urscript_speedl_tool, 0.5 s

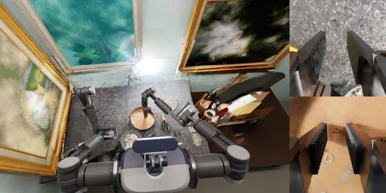R -14 1267 623, 0 100 1, 22 1 -97, 22. L -423 1110 534, 0 100 -3, 71 3 71, 25. Camera 1290, -1 84 55, 100 1 0

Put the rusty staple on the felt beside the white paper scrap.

speedl(in_tool([0.001, -0.002, 0.006, 0.01, 0.00, 0.00]), a=5) # right
rq_move(182) # right
speedl(in_tool([0.000, 0.000, 0.000, 0.00, 0.00, 0.00]), a=5) # left
rq_move(173) # left
